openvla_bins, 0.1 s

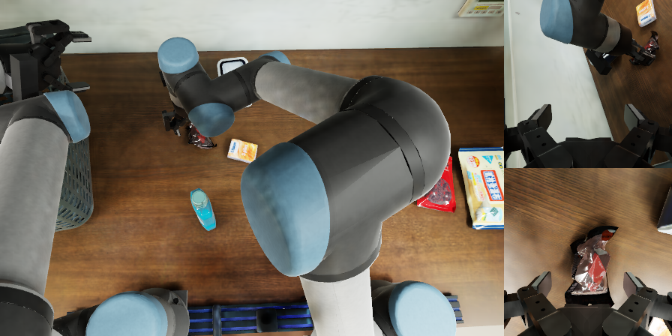R -150 -109 945, -3 37 93, 94 -30 15, 85. L -314 -199 672, 55 -31 78, -27 82 51, 85. Camera 894, 2 -37 -93

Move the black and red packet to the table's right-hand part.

128 129 133 128 128 128 255 128 128 128 128 128 128 255
